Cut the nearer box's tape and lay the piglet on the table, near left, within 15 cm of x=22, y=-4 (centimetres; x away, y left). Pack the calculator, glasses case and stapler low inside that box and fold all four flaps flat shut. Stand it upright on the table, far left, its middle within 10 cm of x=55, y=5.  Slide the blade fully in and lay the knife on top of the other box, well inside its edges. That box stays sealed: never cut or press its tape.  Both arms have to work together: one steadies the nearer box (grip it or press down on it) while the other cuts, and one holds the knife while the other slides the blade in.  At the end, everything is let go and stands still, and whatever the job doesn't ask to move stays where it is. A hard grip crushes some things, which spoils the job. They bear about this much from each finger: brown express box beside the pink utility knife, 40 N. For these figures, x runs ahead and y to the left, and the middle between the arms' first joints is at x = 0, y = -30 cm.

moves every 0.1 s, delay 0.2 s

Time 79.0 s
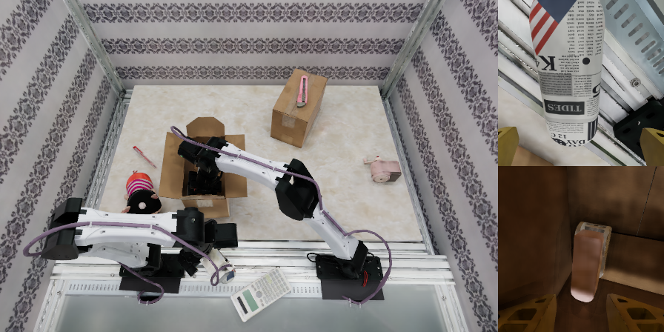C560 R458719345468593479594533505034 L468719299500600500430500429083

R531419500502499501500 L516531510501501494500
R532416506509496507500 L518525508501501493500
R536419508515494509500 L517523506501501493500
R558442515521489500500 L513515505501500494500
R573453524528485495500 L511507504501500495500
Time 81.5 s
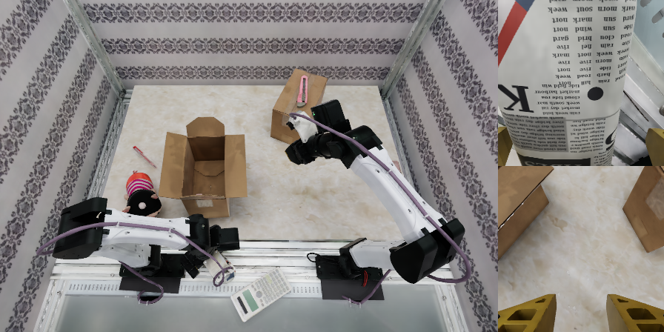C560 R531678368459579545576502565034 L467734301497600500430498429089

R502497498503499500500 L504499502
R502497498503499500500 L503499502
R502497498503499500500 L502499502
R502497498504499500500 L502499502
R502497498503499500500 L502499502
R502497498503499500500 L502499501
R502496498504499500500 L502499501
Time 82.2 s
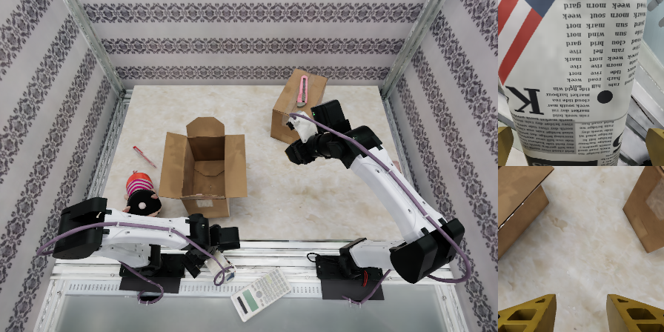C560 R531678368459579545576502566034 L468734301499600500430499429089

R502496498503499500500 L502499501
R502496498503499500500 L502499501
R502496498503499500500 L502499501
R502496498503499500500 L502499501
R502496498503499500500
R502496498503499500500
R502497499
R501498500
hold
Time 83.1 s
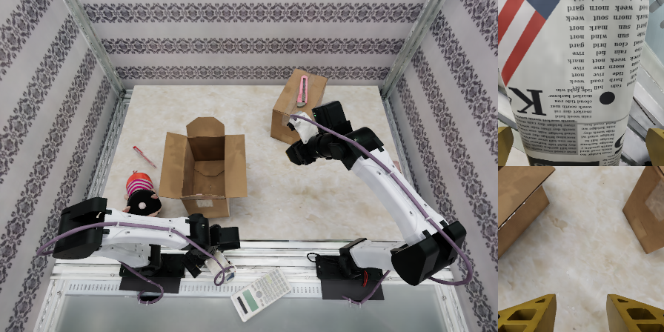C560 R532678367458578546575501566034 L468734301499600500430500429089

hold
hold
L495499500500500502460
L488499499499500505460
L483472498499500507460
L478446497498500510460
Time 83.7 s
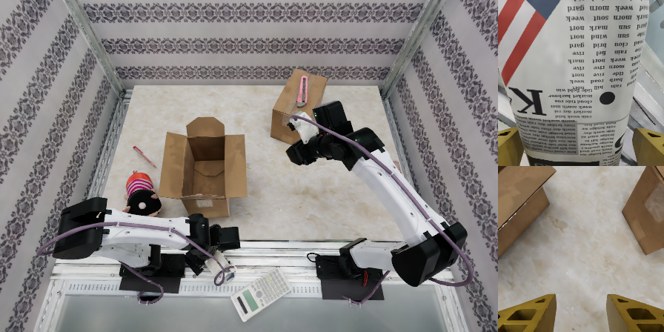C560 R532677367458578546575501567034 L468734302499600500429500429066

L481422497498500508460
L483414497499500506460
L481417497499500506490
L481420497499500506490
L486421497500499491490
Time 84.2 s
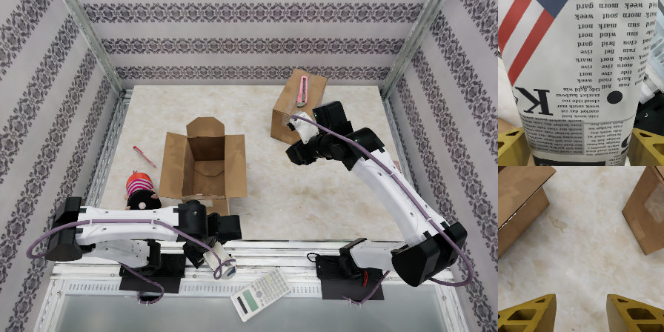C560 R532677367458578546575501567034 L471707302502600501429502429062

L491421497502498476490
L491425506499485470490
L493425515495472468490
L499445530490454478490
L505467536485444487490
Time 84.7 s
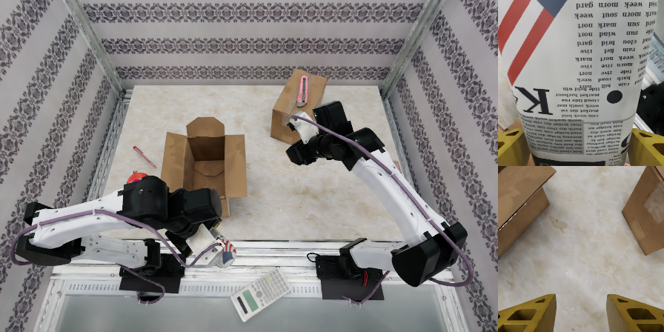C560 R532677367458578547575500567034 L471675306533594507443526422062

L508486539481440493490
L510495541479438495490
L507498543479437494490
L504496544481436492490
L498493546484436489490
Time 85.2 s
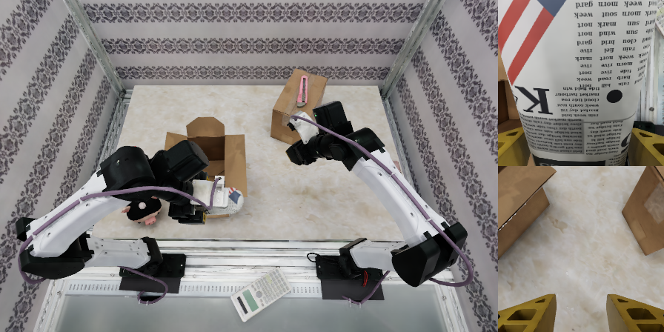C560 R532677367458578547575500567034 L474668324532593517513513402062

L496493547485436489490
L491495550486435488490
L489495551487435487490
L485496552488436487490
L484495554490436487490
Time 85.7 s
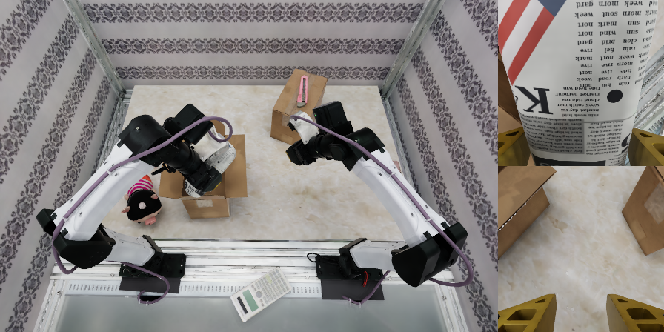C560 R532677367458578547575500567034 L472668342524594522576496435062

L487514547488447494490
L489533539485458500490
L495530522488474502490
L498517512494485501490
L499504504499491499490
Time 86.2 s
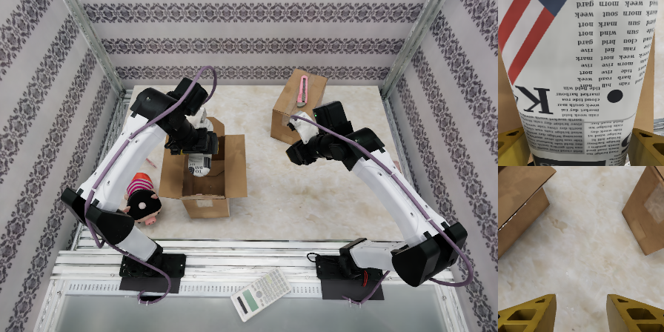C560 R532677367458578547575500567034 L466673361514597519599486497062

L499500502501494499490
L499500502501495499490
L499500502501496500490
L499500502501496500490
L499500502501497500490
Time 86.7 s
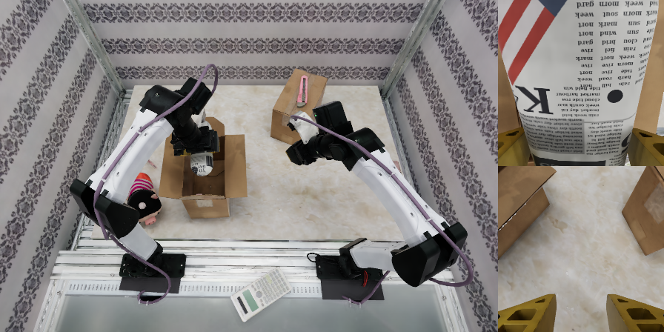C560 R532677367458578547575500567034 L466676362512598516599487505062

L499500502501497500490
L499500502501497500490
L499500502501497500490
L499500502501497500490
L499500502501497500490
L499500502
L499500502
hold
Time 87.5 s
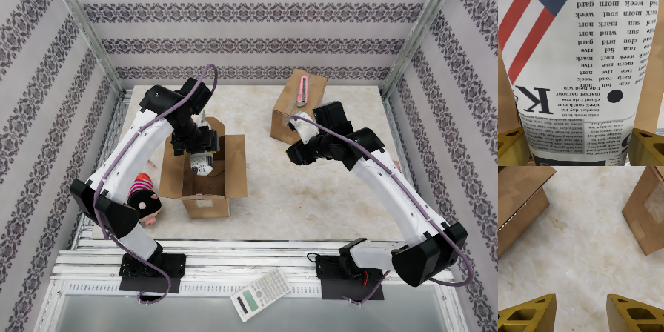C560 R532677367458578547575500567034 L466676362511598516599487507062

hold
hold
hold
hold
hold
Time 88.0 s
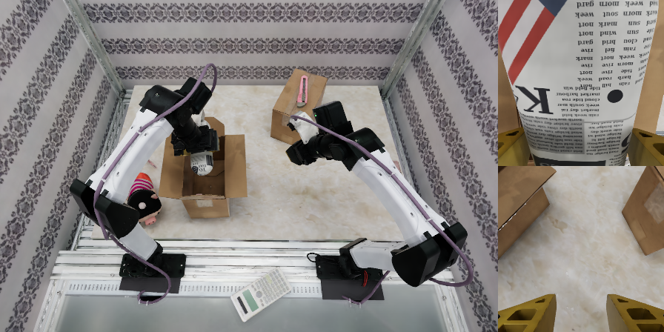C560 R532677367458578547575500567034 L466676363511598517599487508062

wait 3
L502519503498500501490
L503538506497500502490
L503553505494499504490
L503555505494499504490
L505554507494499504490
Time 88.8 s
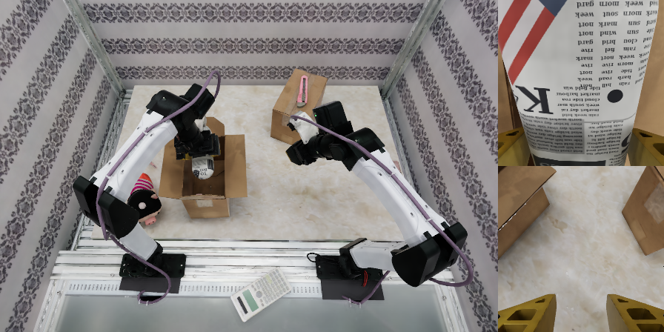C560 R532677367458578547575500567034 L465687362507599511599492509062

L506558508493500504490
L507560508494500504490
L506559507496500503490
L506554506
L506550506
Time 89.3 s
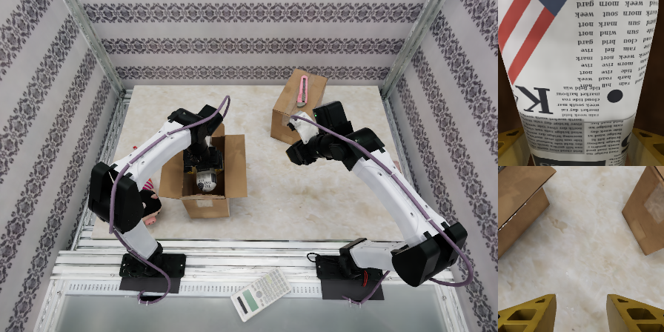C560 R532677367458578547575500567034 L465709363501600502599498511062

L506549504
L505548502499501500490
L503541499498501501490
L502534496497501502490
L501522495496501502490
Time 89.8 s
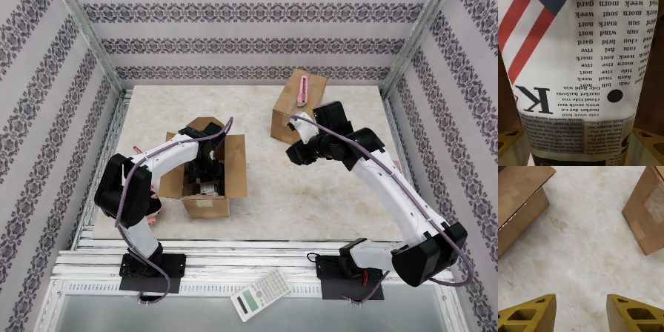C560 R532677367458578547575500567034 L465725363501600502599498511062

L500513493496501502490
L500508494496501502514
L500507493496501502505
L500507492496501502500
L500507492496501502500
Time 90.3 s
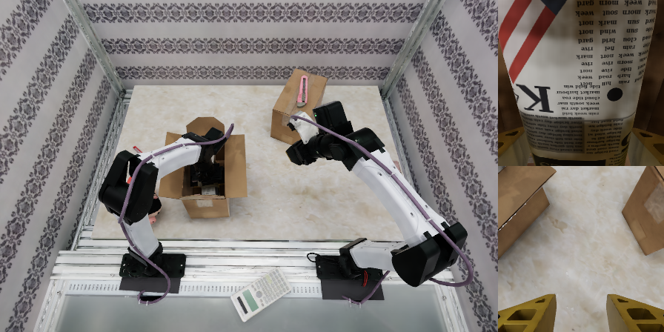C560 R532677367458578547575500567034 L465731364501600502599498511065

L500507492496501502500
L500507492495501502500
L499507491495501502500
L498507489494501503500
L497507486493501504500
L495494483492501505500
L493480480490501505500
L491461479489501506500
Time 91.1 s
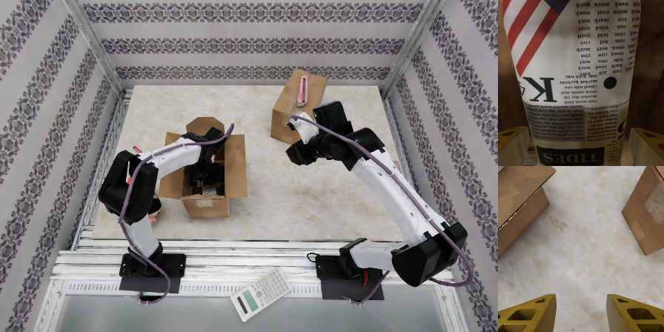C560 R532677367458578547575500567034 L465731364502600503599498511067

L493442481490501505500
L493427481492501504500
L492419478492501504500
L493417481494502503500
L495419484495502502500
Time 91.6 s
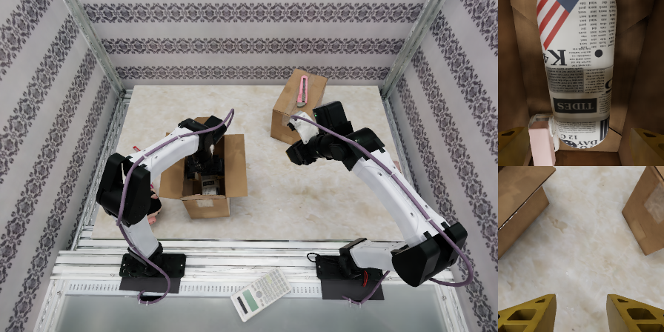C560 R532677367458578547575500567034 L465715364500600500599500512067

L495419486506501497500
L495420488515501493500
L504431471518505495500
L515435458521509498500
L531457443516515502505
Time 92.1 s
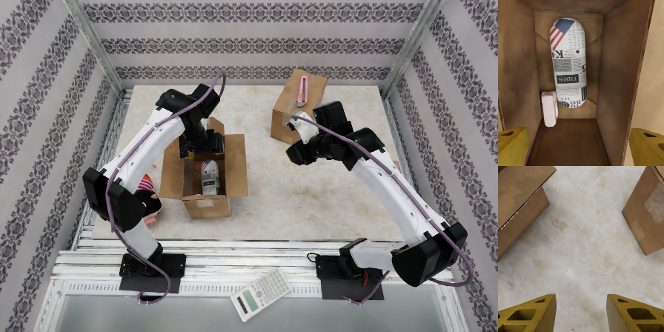C560 R532677367458578547575500567034 L466683366507598516599491511066

L540476435511518504505
L540492435508518506507
L537500436507517507500
L531503433507517507506
L526502433509518506500
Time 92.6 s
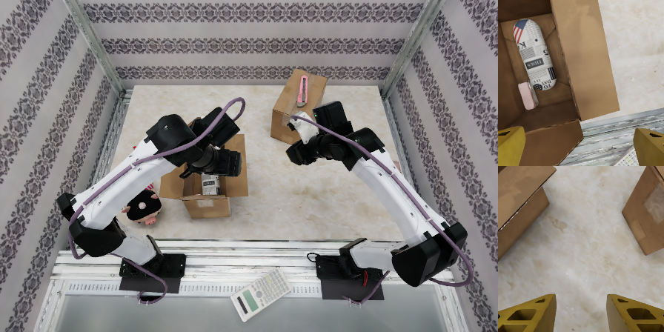C560 R532677367458578547575500567034 L483668343517593534598488482073

L518500430510518504506
L512500429510519503500
L503498429510519501505
L498498430511519499500
L493498429512519497506
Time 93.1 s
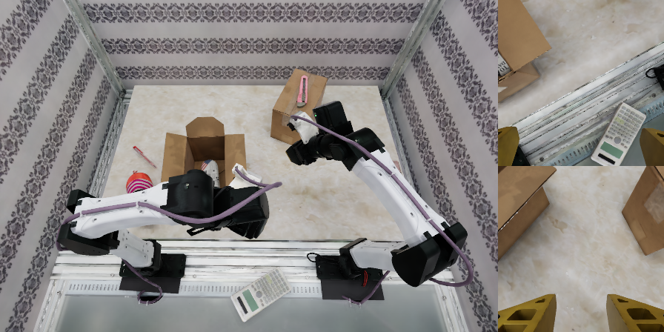C560 R532677367458578547575500567034 L498669308529589536584494446083

L492497430512519494500
L493505429511518492505
L496512429510518490500
L501535443507514490500
L506552455503510489500
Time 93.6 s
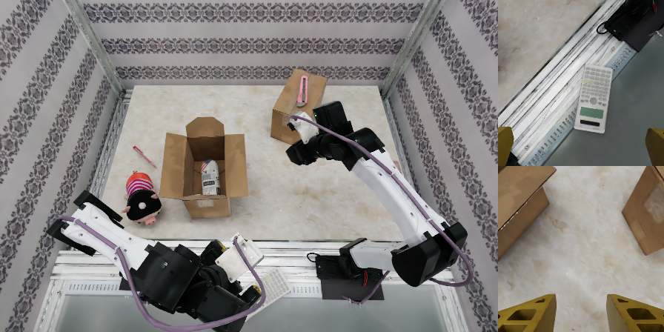C560 R532677367458578547575500567034 L496671274547582532561496421090

L508567474501505492500
L510566485498502491500
L511563488496501490500
L511564488495501490500
L504567493499501495500
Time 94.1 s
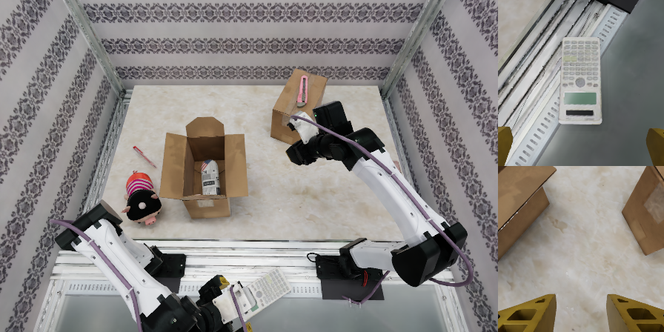C560 R532677367458578547575500567034 L494701266551580533553501415090

L498572500503501499500
L499550498504501500500
L501527496
L506504492500501496500
L504499494500501497500
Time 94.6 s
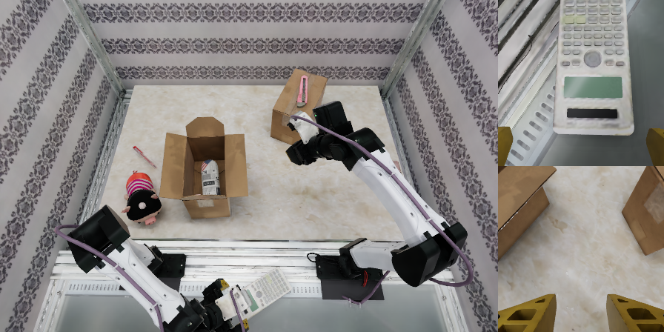C560 R532677367458578547575500567034 L492725268550580534553503415090

L501500497
L499501499503501500500
L498501499503501500500
L498501500503501500500
L498501500504501500500
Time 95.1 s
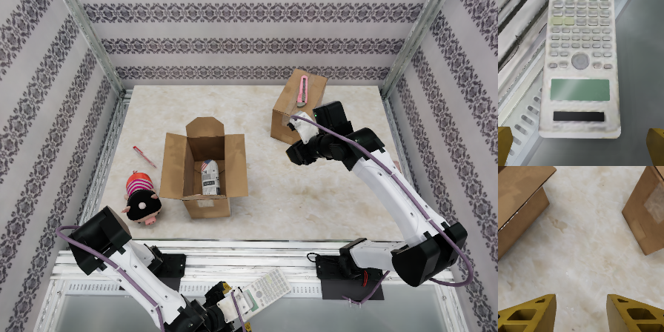C560 R532677367458578547575500567034 L494724266552579532553499415090

L498501500504501500500
L498501500504501501500
L498501500504501501500
L498501500504501501500
L498501500504501501500
L498501500504501501500
L498502500503501501500
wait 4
L500502501
L501505501
L501508501
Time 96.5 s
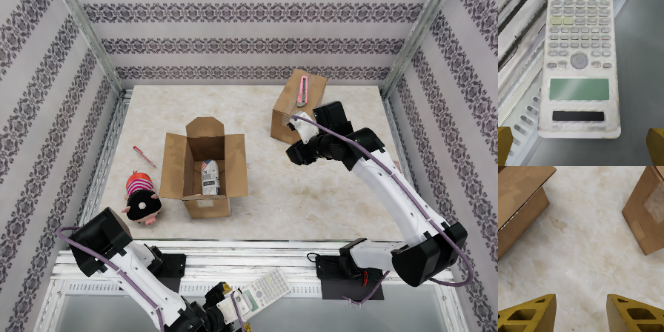C560 R532677367458578547575500567034 L494725266553579533553500415090

L502509502
L502511502
L502512503
L501514504
L502513504501500500500
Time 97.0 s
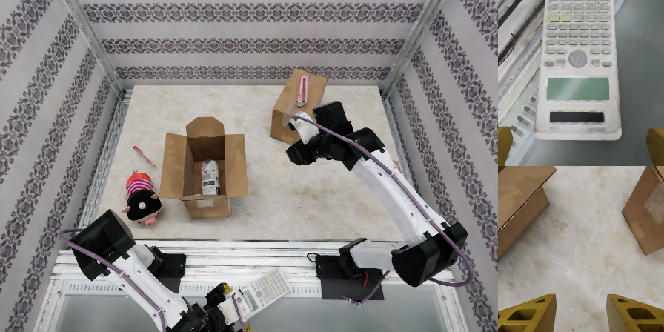C560 R532677367458578547575500567034 L494727265552579533553501415090

L502513504
L502513504
L501513505
L501513505
L501513505
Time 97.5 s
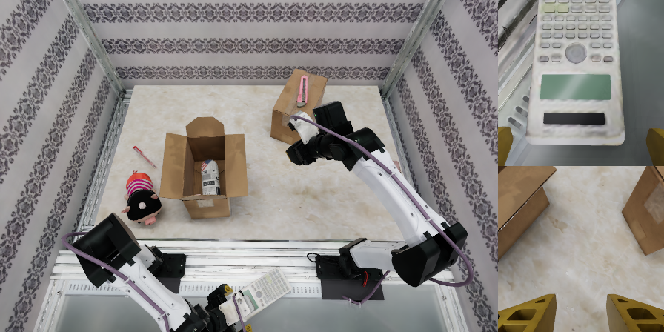C560 R532677367458578547575500567034 L494731265552578533553501415090

L501513505
L501513505
L501513505
L501513505
L500513506
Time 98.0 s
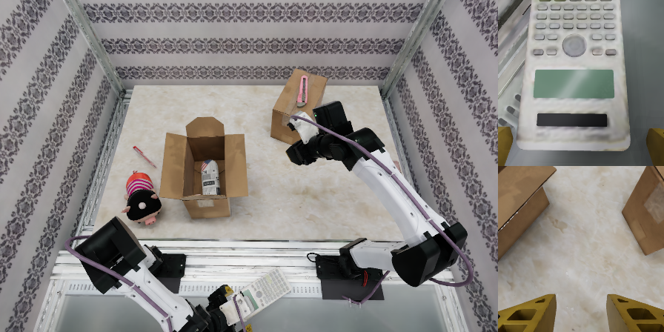C560 R532677367458578547575500567034 L494735265552578533553501415090

L500513506
L500513506
L500500500500500500500
L500500500500500500500
hold
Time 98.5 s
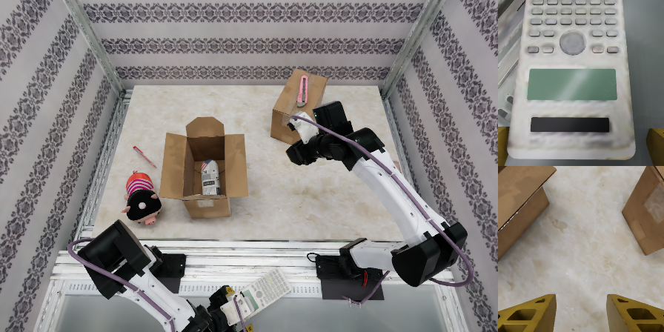C560 R532677367458578547575500567034 L495736265554577534553500415090

hold
L500500501499500500469
L500500501499500500469
L500500501499500500480
L500500501500500500480
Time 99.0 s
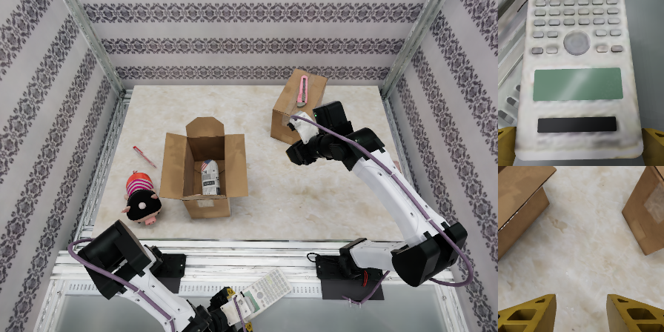C560 R532677367458578547575500567034 L495736265554577534553500415080

L500501501500500501480
L496501504502500503490
L492502508503500505490
L489476511505500506490
L485449514507500508490
L487424512505500507490
L493409507502500503490
L492409508502500503490
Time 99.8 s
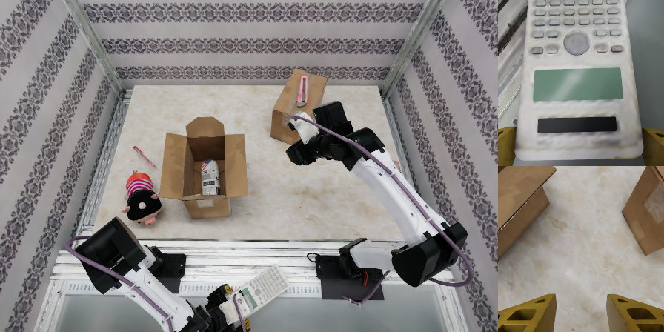C560 R532677367458578547575500567034 L494726267551578537553506415080

L488415512504500506490
L486418515505500507490
L486416517504500506490
L487422531502494505490
L488430545500489505490
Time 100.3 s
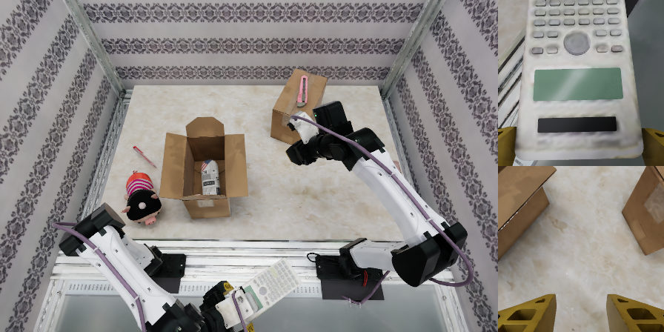C560 R532677367458578547575500567034 L496694264553577535553502415080

L488455566500482506490
L488475577499478507490
L484492583498475507490
L481493582496475505490
L473492579495475503490
